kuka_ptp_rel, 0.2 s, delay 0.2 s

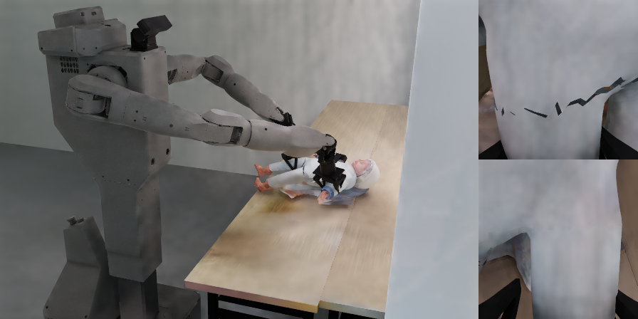R joints -74 16 94 22 -43 -45 43, 723 278 71, 11 33 -94, 93 -37 -2, 63. L joints 61 80 -85 -100 114 39 -12, 547 416 81, 36 -32 -88, -3 -94 33, 53. Torso joints -351. Base. Head 0 52. Camera 1010 -1623 881, -31 89 -34, 94 33 0

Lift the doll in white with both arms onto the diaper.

R: PTP_REL {A1 1.12, A2 0.50, A3 -1.97, A4 -1.07, A5 3.32, A6 0.65, A7 0.37}
R: GRIP(22.9)
L: PTP_REL {A1 -0.43, A2 -0.36, A3 -0.34, A4 0.55, A5 -0.32, A6 -0.42, A7 -0.19}
L: GRIP(12.3)
